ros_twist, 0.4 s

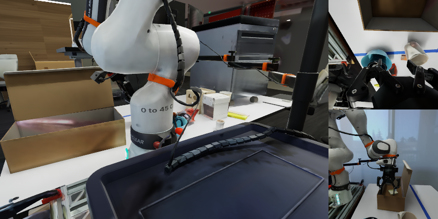R 344 -95 178, -5 -41 -91, 99 -10 -1, 72. Camera -372 213 376, 79 -54 -31, -56 -83 0

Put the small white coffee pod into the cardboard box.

twist: {linear: {x: -0.097, y: -0.271, z: 0.013}, angular: {x: -0.19, y: 0.01, z: -0.47}}
gripper: {position: 0.072}
